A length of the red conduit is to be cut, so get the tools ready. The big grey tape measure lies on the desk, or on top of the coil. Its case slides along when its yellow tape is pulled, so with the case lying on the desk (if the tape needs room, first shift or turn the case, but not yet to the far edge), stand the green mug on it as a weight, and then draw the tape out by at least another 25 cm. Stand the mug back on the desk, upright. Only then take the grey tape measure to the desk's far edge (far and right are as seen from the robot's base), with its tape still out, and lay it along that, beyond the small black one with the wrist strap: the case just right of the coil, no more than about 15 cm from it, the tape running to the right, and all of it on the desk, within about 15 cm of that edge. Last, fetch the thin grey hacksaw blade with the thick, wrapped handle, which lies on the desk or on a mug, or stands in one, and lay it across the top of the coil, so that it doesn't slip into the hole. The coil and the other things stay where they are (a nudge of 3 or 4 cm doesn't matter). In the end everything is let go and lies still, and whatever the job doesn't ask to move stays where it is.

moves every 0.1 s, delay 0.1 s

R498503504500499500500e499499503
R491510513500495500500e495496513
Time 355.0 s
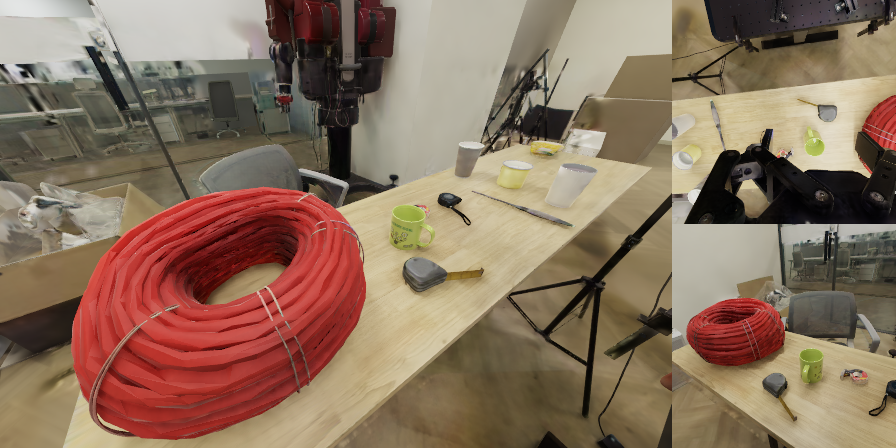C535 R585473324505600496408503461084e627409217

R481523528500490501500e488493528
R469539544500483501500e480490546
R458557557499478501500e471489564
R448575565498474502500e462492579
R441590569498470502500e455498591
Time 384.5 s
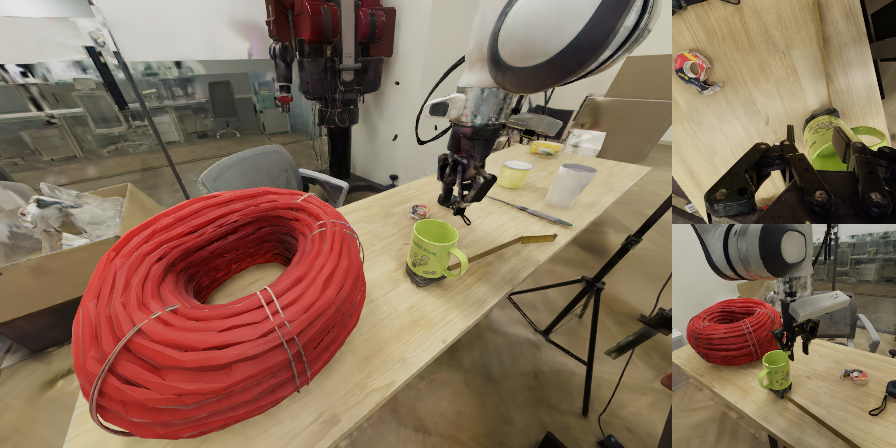C535 R557563352502600501515500401042e600419277

R471488494499505501500
R475490494499504501500
R481492495499504501500
R486497496499504502500
R489502496499505502500
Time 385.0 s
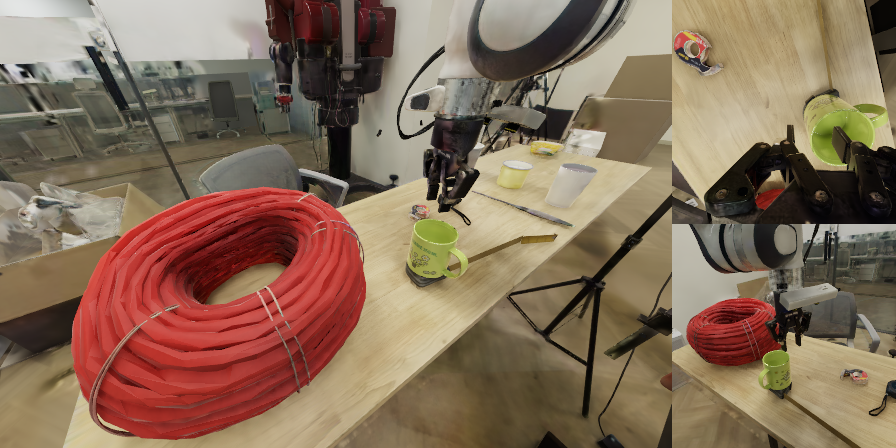C535 R549560350501600500515500401042e598419276

R491505496499505501500
R490508497500504501500
R489509497500504501500
R489510499500504502500
R490508501500504502500
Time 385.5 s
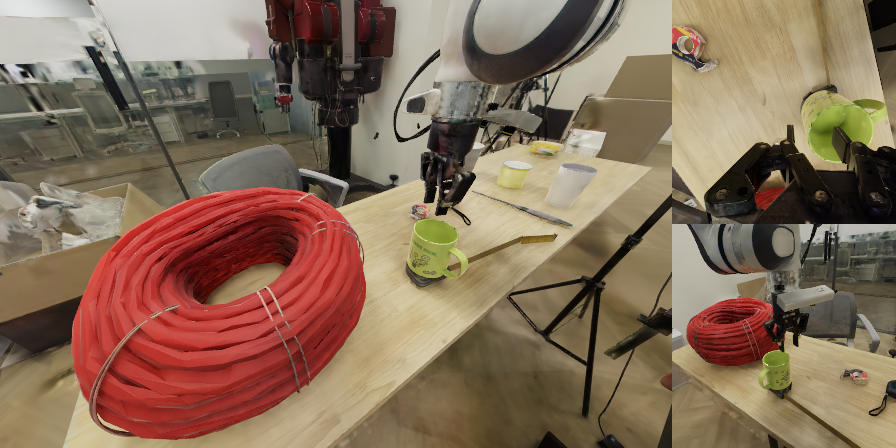C535 R547562349502600499514499401042e597419276

R492506502501504502500
R492503503501504502500
R492502502501504502500
R493501502501504502500
R493502502501504502500
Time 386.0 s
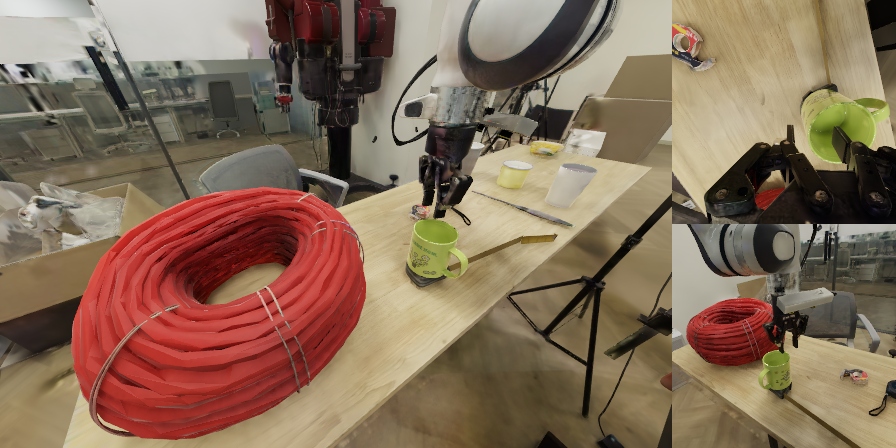C535 R547563349502600499513499401042e596420277

R494502501501503502500
R496502501
R498501500
hold
hold
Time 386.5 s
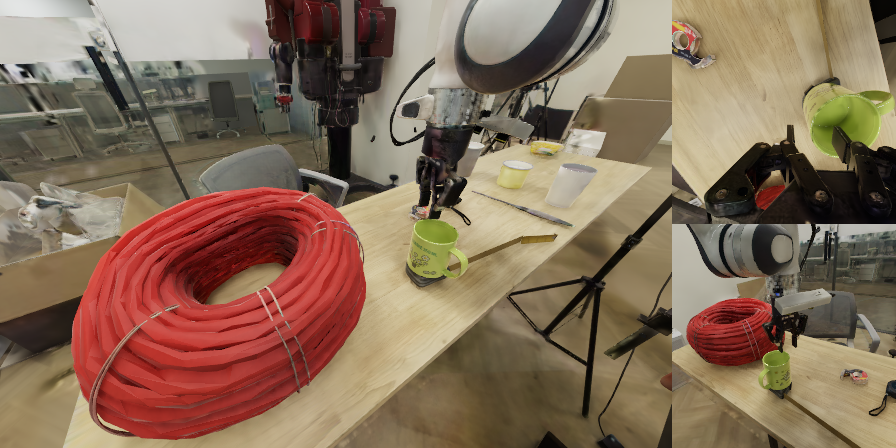C535 R545564349500600499511499401042e596421278

hold
hold
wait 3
R500513499
R500526498
R500536497
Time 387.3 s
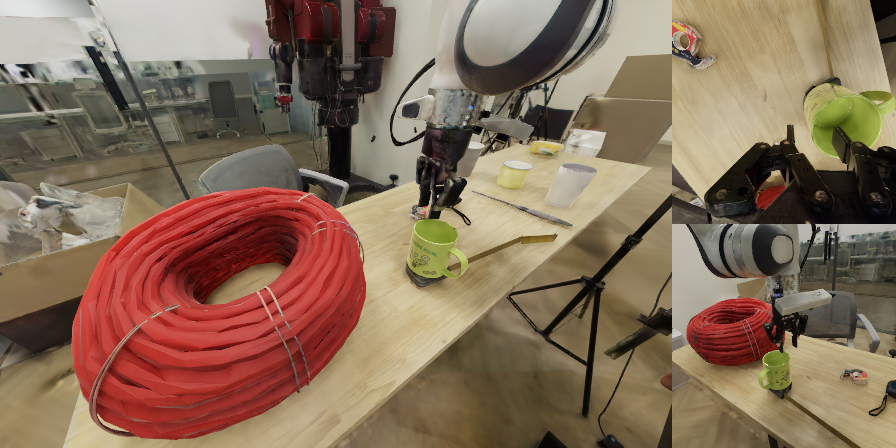C535 R545565349499600500510500401042e595422279

R501540497
R501532498
R501522500500500499490
R500513503501499499490
R500503504501499499482
